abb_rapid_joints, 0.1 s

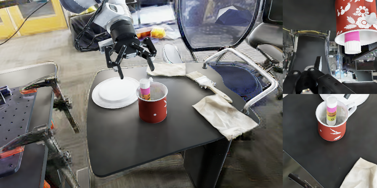R joints 30 35 -4 -126 -55 118 158, 448 27 144, 4 -82 -58, 100 5 0, 88. Camera 346 -420 431, 18 77 -62, 95 -29 -8
MoveAbsJ [30.3,34.6,-4.4,-126.2,-55.2,117.6,158.5], vmax, fine, tool0;
g_MoveTo 88.4;

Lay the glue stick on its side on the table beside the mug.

MoveAbsJ [30.0,36.0,-4.8,-125.2,-55.7,118.3,158.6], vmax, fine, tool0;
